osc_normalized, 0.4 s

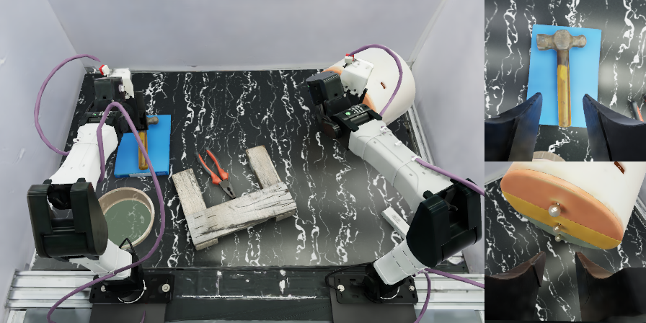R 408 -220 234, 78 -43 -45, -48 -88 1, 39. L 413 337 158, 73 11 -68, 14 -99 -1, 50. Camera -172 33 944, 50 0 -86, 1 -100 0

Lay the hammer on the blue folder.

done
